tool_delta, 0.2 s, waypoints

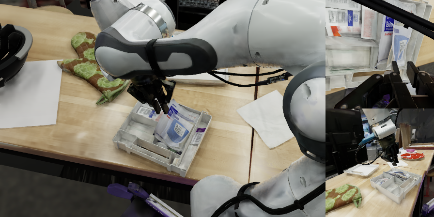R -3 730 545, 34 92 -17, 89 -38 -26, 20. Camera 867, 0 80 60, 100 0 0

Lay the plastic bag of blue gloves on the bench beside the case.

R486490534473495498499
